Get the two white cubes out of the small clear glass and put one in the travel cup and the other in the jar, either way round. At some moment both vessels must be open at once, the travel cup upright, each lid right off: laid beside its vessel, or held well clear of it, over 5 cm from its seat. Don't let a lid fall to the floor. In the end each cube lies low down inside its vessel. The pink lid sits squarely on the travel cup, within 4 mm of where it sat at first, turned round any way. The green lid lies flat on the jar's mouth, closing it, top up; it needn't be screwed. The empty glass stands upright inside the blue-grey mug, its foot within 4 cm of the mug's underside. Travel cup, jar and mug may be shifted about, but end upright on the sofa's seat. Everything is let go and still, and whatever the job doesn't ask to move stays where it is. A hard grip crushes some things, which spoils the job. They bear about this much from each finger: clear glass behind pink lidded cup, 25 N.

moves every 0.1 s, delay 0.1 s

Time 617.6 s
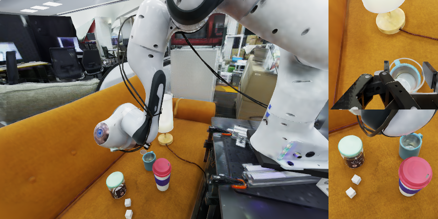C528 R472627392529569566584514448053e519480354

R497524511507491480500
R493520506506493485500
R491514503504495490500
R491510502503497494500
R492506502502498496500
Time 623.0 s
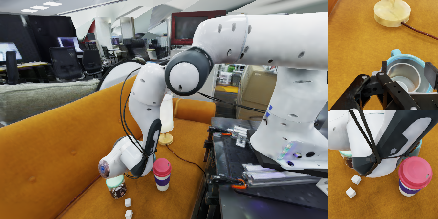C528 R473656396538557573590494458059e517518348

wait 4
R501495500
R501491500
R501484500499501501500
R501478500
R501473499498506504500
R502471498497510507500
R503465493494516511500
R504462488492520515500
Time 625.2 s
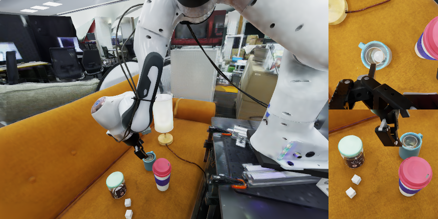C528 R474624372533591524532513406089e526470362

R549490467489531523500
R548494471489530522500
R538498478492525519500
R529500483493521516500
R515500489496514512500
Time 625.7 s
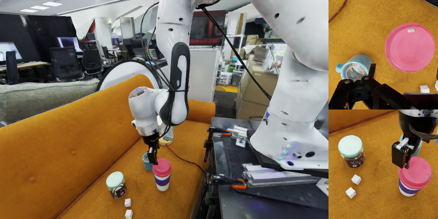C528 R490625361513599502492503400089e533460366

R505500492497510509500e495498487
R498497494499505506500
R495496495500503505500
R494496496500501503500
R495495497e501498498
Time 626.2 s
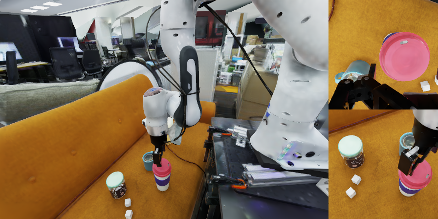C528 R494626359505600498482499402089e532460364

R495495498
R495495498
R496495498
R497496499
R499497499
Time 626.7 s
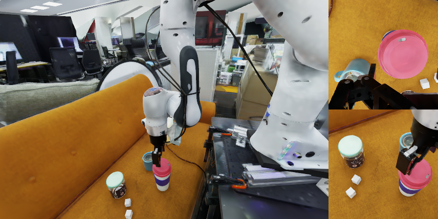C528 R493626359504600498481499402089e532459363

R500498499
hold
hold
hold
hold
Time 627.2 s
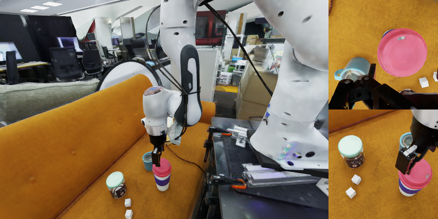C528 R493625359503600499481499402089e532459362

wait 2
R500504499501500501500
R501509497503500502500
R503516497505500502500
R503522497507500502500
R502523496507499501500
R500524498505499501500
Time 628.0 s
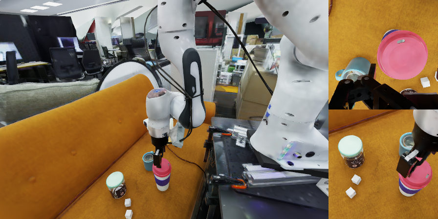C528 R494626358501600501480501402089e530460357

R499522502504499501500
R497521506503500501500
R496519509
R494519508
R494519507
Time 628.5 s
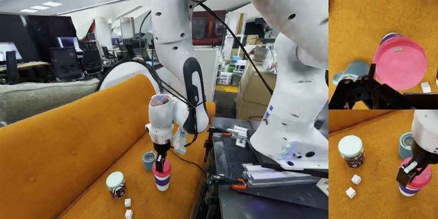C528 R496631356500600504481504402089e525465348

R494519506
R494516505
R493514505
R493512505
R493510506
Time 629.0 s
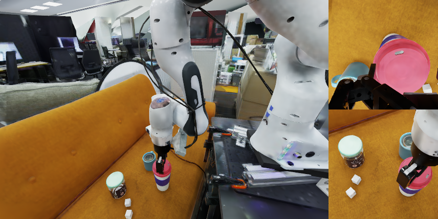C528 R496634356500600504481504402089e523467347

R494510506
R494510506
R495509504
R497507502
R498504501
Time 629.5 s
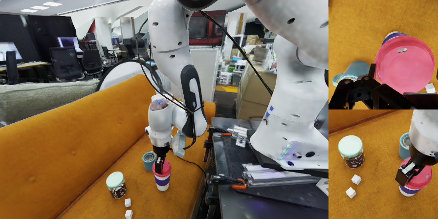C528 R495635358500600505481505402089e522469346

hold
hold
R501498501
R501498501
R501498500
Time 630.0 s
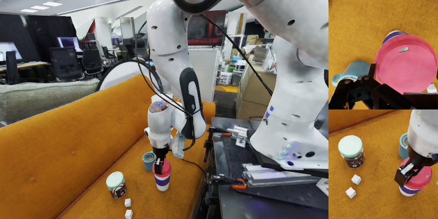C528 R494637358500600506481506402089e521470345

R501498500
R501498499
R501498500
R501498500
R501498499
R501498499
R501498500
R501498500
R501498499
R501498499
R501498498
R501498498
R500499498
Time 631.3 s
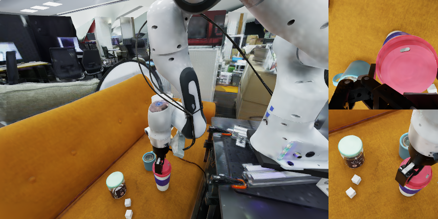C528 R494636358500600506481506402089e521470345

hold
hold
hold
hold
R501501501500500500476
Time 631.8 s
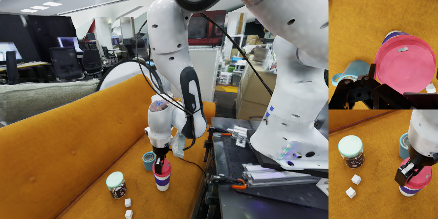C528 R494636358499600506481505402089e522470345

R501501501500500500476
R500501500500500500478
R500500500500500500488
R500501500500500500488
R500501500500500500488
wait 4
R500497500
R500493500
R500483500
R500474500
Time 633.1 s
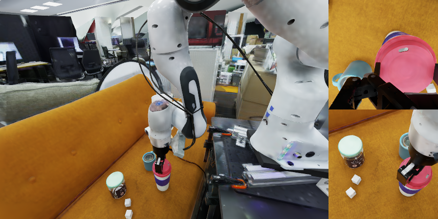C528 R494636358499600505481505402077e522469346

R500468504
R501465509501501499490
R504465522501503499490
R506466533500504498490
R506474530500503498490
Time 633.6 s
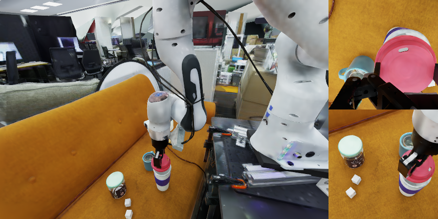C528 R493628361499600505479505402077e527462351

R507480535499504499490
R507486539500505499490
R507491533500504499490
R507502533500504499490
R507513534500505499490
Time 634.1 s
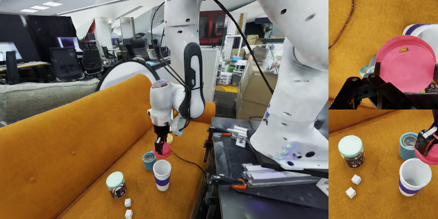C528 R496622375499600503472503404077e534457364

R506521535500505498490
R504533533499505498490
R503543530499505499490
R502550527499505499490e485547523
R498542518499504500490
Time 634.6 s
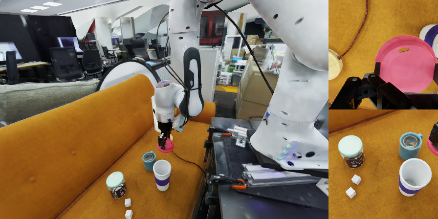C528 R500628387501600503466503406076e536462373

R496545515499504501490
R495548514499505501490
R495553515500505501490
R495544513500504501490
R495548511500504501490
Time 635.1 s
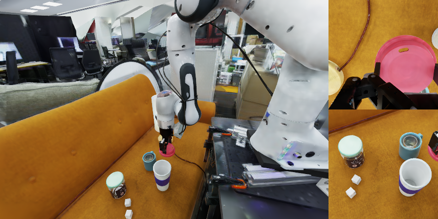C528 R501642391502600501461502408076e532475379

R496550510500505501490
R495553509500506502490
R495553508500506502490
R496550506500505502490
R495544506500505501490
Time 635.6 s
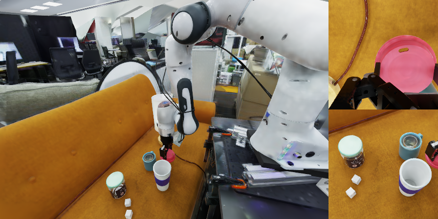C528 R502655393502600500457501410076e530487381

R495532505500504501490
R494527504500504502490
R494523503500504502490
R494521501500504501490
R495520500500503501490
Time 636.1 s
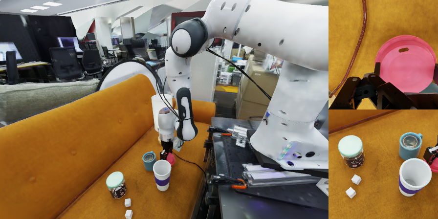C528 R502665394502600499454500411076e530498383

R495519499
R496518500
R497518500
R497519500
R498517499
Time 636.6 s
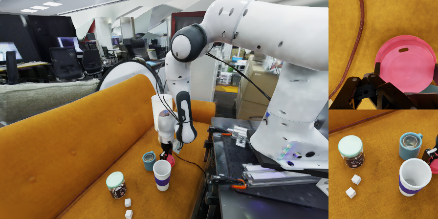C528 R501669394501600499454500411076e530502383

R498514499
R497511499
R497509500
R497508500
R498507499
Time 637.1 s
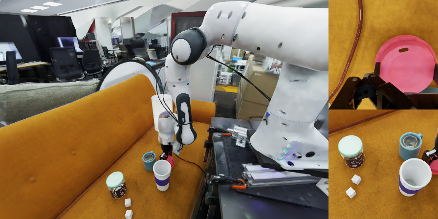C528 R501671395501600499453500412076e530504383

R499506499
R499503499
hold
hold
hold
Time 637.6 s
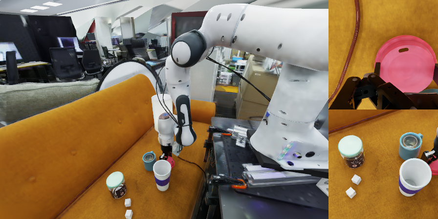C528 R501673394501600499452500412076e530506383

R499500500501500500514
R499500500501500500513
R499500500500500500513
R500500500501499500505
hold
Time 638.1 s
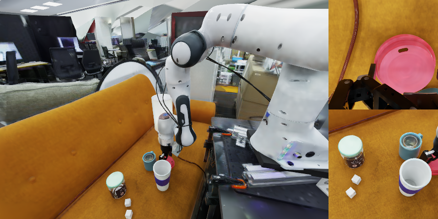C528 R500673394501600499452500413089e530506383

hold
R502499501
R503499502
R503499502
R502499501
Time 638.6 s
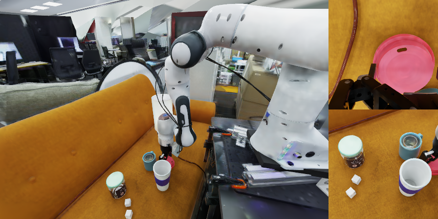C528 R500673394501600500452500412088e529506382

R502499500
R502494499
R501490499
R501479498
R500468498
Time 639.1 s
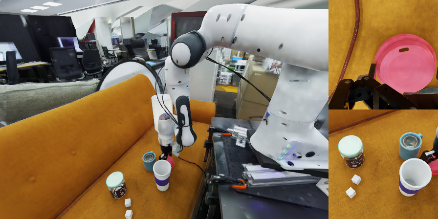C528 R500673394500600500452500412088e529506382

R488459494499497499500
R478454490499495499500
R468456484499493499500
R465461481499491498500
R465466480500490497500
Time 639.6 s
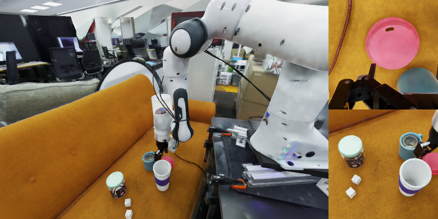C528 R493664393498600500453499412088e528498381

R476474485500492497500
R474477486500492497500
R471479487500492497500
R464479486500491498500
R468481490500492498500
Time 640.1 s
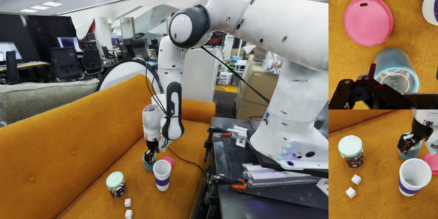C528 R479655385498600499460498408088e527491378

R467482490500492498500
R465483489501492498500
R461483487501491498500e496496492
R467485489501492498500
R465486487500492498500
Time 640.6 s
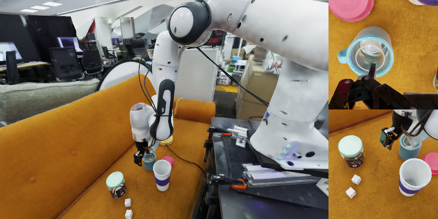C528 R466651379497600499466498406088e526490376

R464487486500492498500
R460488484500492498500
R466491488500493498500
R464494486500493498500
R463497484500493499500
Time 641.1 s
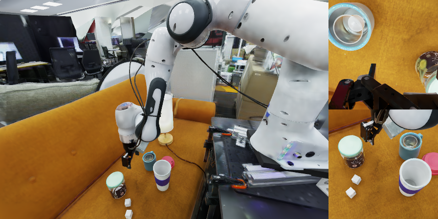C528 R453646372497600499473499404088e524491372

R458498481500493499500
R464499485500494499500
R463500484500493499500
R462500485500493499500
R462500485499493499500
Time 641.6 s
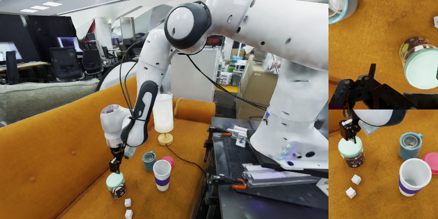C528 R441645364497600500479499402088e521495367

R466500488499494498500
R471501491499495498500
R475502494500495499500
R478502496500496499500
R481501498500496499500
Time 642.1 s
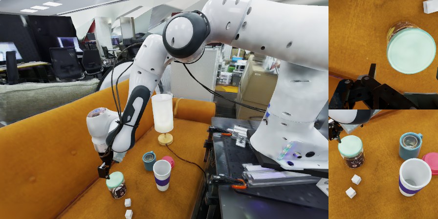C528 R430645358497600499484499401088e519501363

R484500499499496498500
R486500500499497498500
R489499502499497498500
R490500502499497499500
R490501502499497499500
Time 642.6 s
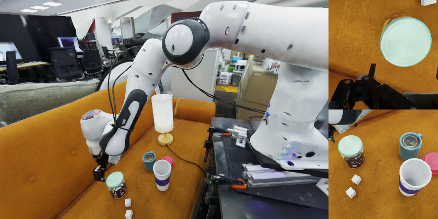C528 R426646356496600499487499401088e518505361

R490502501499497498500e499512493
R492501502500497498500e499510494
R494499504500497498500
R496498507
R497498509
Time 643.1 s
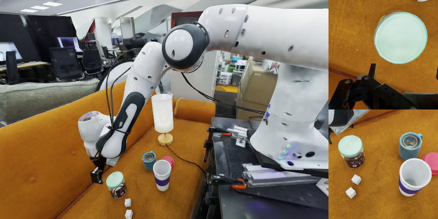C528 R424647354496600498488498401088e518508359

R498498510
R498498509
R498498508
R499499505
R500500502
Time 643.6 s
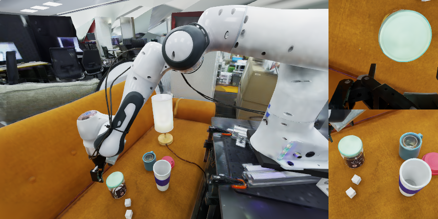C528 R423646356498600499490499401088e518508359

hold
hold
hold
hold
hold
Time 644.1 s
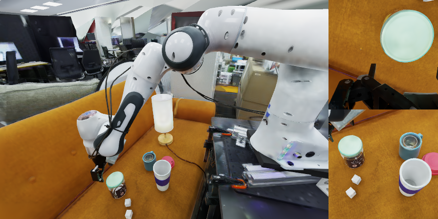C528 R423646356498600499490499401088e518509359

R499503499
R499507498500501501500
R499515497
R498522495500501502500
R498524495
R497525495
R497521496500500503500
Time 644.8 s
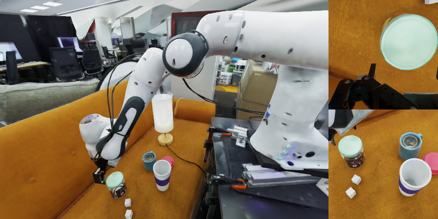C528 R425652356499600498489498401088e518513359

R497517497500499503500
R496511497500499503500
R498506497501499503500e498502493
R500503497501500503500e497495494
R503501497501500503500
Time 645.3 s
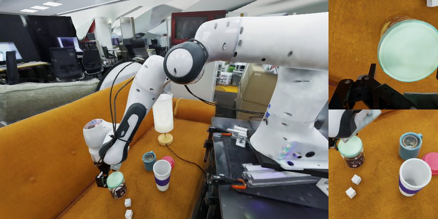C528 R426657355499600498489497401088e519518358

R506500498
R509499498
R509497500
R507495500
R505493500
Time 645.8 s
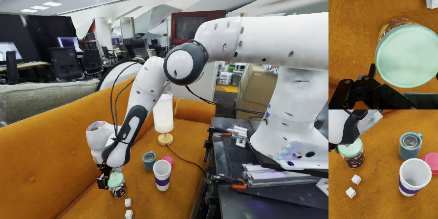C528 R427659354497600497489497401088e519518357

R504492501
R504492501
R504493501
R505494500
R507497498
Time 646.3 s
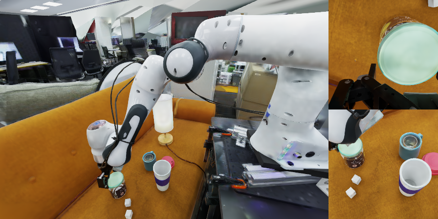C528 R427658355495600498490497401088e519516357

R506500496
R505502496
R502503498
R500502499
R498501500
